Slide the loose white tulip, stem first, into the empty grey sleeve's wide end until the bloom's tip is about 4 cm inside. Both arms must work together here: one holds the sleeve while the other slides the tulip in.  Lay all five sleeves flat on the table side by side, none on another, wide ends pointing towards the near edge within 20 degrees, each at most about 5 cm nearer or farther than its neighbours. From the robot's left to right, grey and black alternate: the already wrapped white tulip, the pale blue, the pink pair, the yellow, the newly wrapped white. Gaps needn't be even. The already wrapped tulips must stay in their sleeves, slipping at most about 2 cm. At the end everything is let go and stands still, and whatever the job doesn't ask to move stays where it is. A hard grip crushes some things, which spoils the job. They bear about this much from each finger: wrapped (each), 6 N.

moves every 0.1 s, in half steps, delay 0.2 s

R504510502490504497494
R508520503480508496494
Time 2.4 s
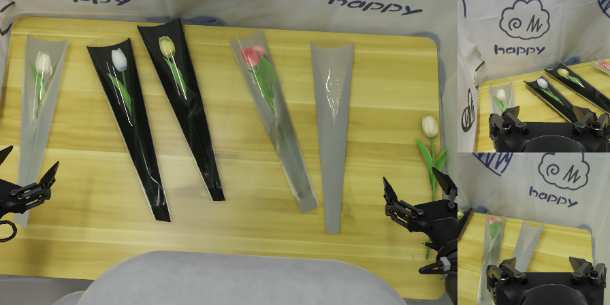C577 R579727292485561578598502518090e585662143 L414726304526561575595498469090e404686159

R507526513469512494488
R514534519459514491488e655474612
R508530529457514491488e715408675
R507550515445510490488e713382730
R511560511437512491488e669404755
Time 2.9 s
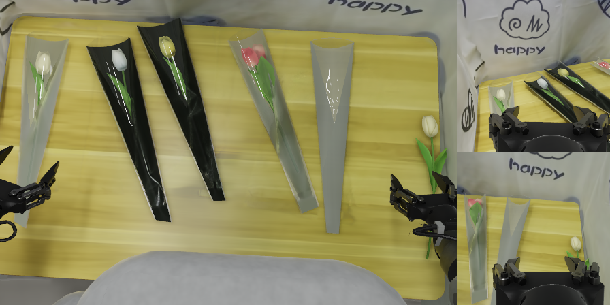C577 R584734293496579562600503503075e599663157 L414726304526561575595498469090e404686159

R519564513435514491488e624420771
R535572511435516485488e582424772
R553580510438518479488e543428765
R568586501453514470488e506446724
R577592488465510463488
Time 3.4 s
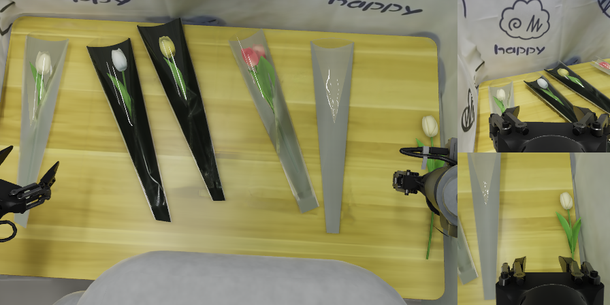C577 R591751293509599511598493484053e630644210 L414726304526561575595498469090e404686159

R566574477475504468488
R551554484484500475488
R525530488491500487488
R508512495496498494488
R500502500500498498488
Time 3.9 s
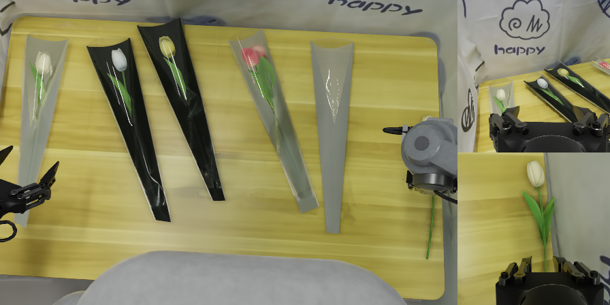C577 R605767290532595492593467482033e628638243 L414726304526561575595498469090e404686159

R502500500500500500488
R502500498500500500491
R502500498500500500495
hold
hold
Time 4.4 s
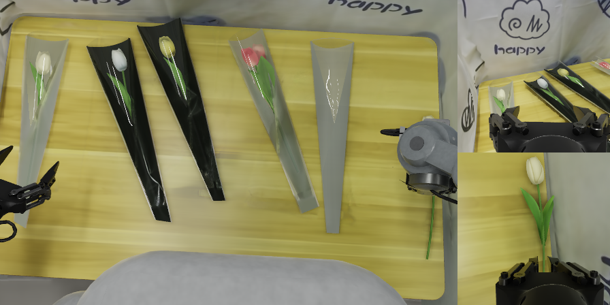C577 R605768290532594492593467483017e627638245 L414726304526561575595498469090e404686159

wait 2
R502504500
R504510500500500498500
R506512498
R508512497498498496500
R508512497e492496523
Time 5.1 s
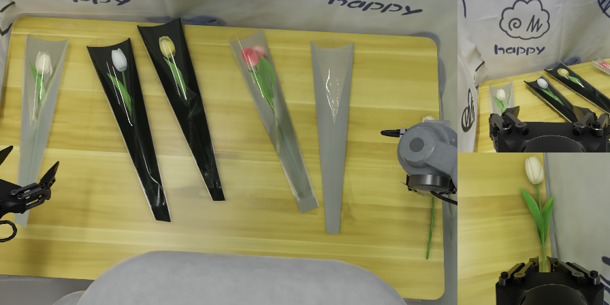C577 R606769290533594492592466482016e627638245 L414726304526561575595498469090e404686159

R506512500500498496500
R508510501
R506510502500500496500
R508512497
R506512498498498496500
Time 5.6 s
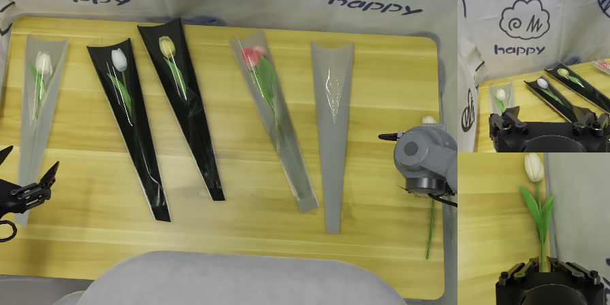C577 R607772289535593492592464483016e626638249 L414726304526561575595498469090e404686159

R506514500
R506512500
R506512500
R506514500
R506512500
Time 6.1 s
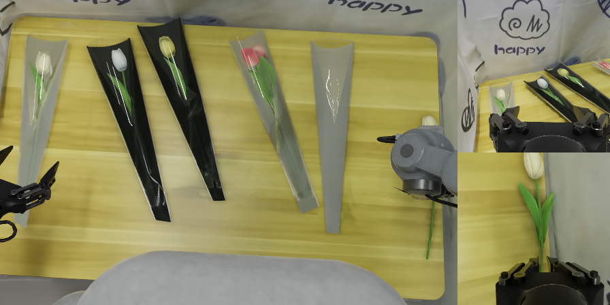C577 R608774289537593491591462484016e625639251 L414726304526561575595498469090e404686159

R508512499
R506514500e493496517
R506512500e491496519
R506508502
R504508504
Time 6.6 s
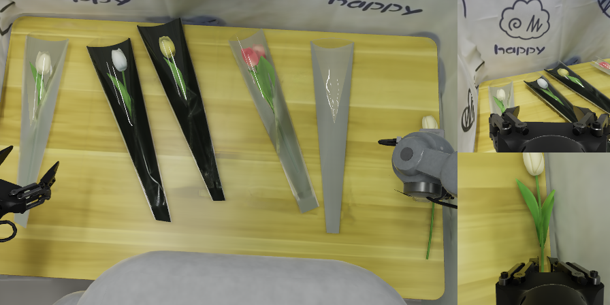C577 R610777288537593491591462484016e624639253 L414726304526561575595498469090e404686159

R506510502
R506512502
R506512500
R504510500
R504510500
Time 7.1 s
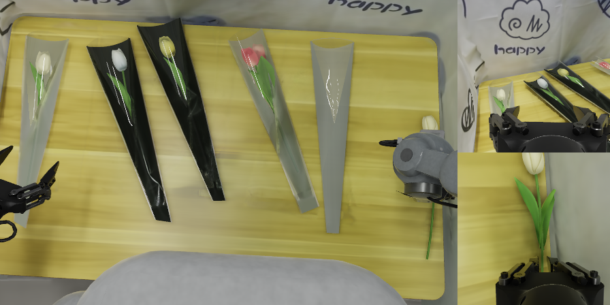C577 R611779289537593491591462484016e624639254 L414726304526561575595498469090e404686159

R506510502
R500500500
R500500500
hold
hold
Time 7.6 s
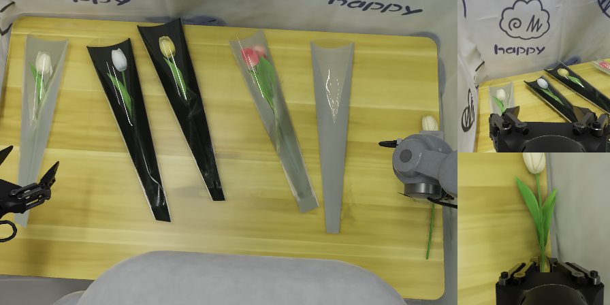C577 R611780289537593491591462484015e623640255 L414726304526561575595498469090e404686159

hold
R502500500
R502500500500500500494
R502500500500500500494
R502500500500500500492
R500500500500500500494
R500500500500500500495
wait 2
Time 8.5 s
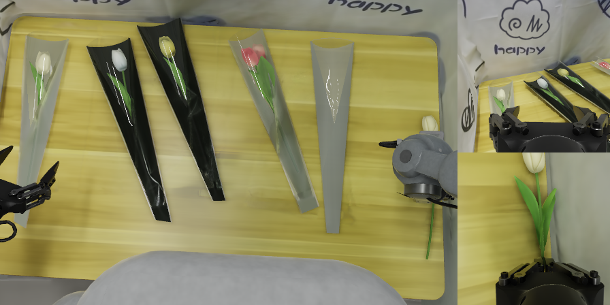C577 R611780288537593491591462484004e624639255 L414726304526561575595498469090e404686159

hold
R494484500500500500504
R488470503
R474446504
R466430507
R455426514502490502500
R451428516502482502500
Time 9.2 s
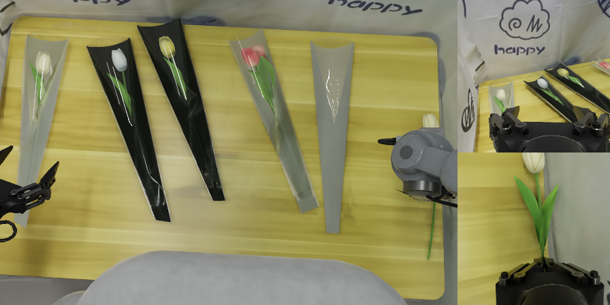C577 R609773288538592490591461485003e624637253 L414726304526561575595498469090e404686159

R455446514502480502500
R463462513502482502500e495474508
R481480508500490500500e493478513
R492490505
hold
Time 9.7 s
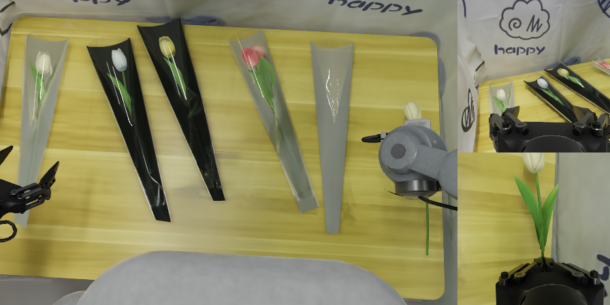C577 R599760291538593496593462496003e625632250 L414726304526561575595498469090e404686159

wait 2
R482498505500488500500 L512504497502502500494
R469498513500476500500 L522510496504506500494
R445498520500458500500 L537514491506510498488e491476489
R432496524500448500500e470476555 L543520489506510496488e487472489
R422496524498442500500e461468565 L555528486506514496488
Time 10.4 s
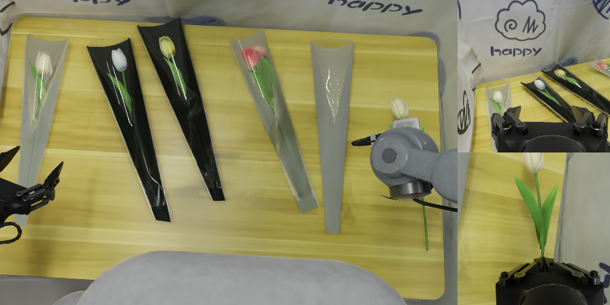C577 R595759293538592502592462508003e623630253 L417727304528559576594498467084e404685158

R422494530498440500500 L563530485508516495488
R420494530500440500500 L571532482508518495488
R420494528500440500500e447460564 L573534482507518493488
R418496525498440500500e435450571 L573534482507518493488
R424492532500438498500 L571532482507518493489
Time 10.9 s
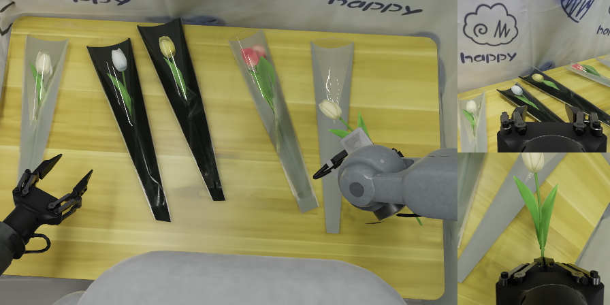C577 R576758300532593520577462552003e615625266 L432734301540552575589498454063e403682156

R424492530500438498500 L573530484509518493493
R424494526500442498500e428452554 L571532484509518493500
R422494528500442500500e414442557 L573532484507518491500
R424492532500438498500 L571532484507518491500
R428492532502440498500 L571532484507518491500
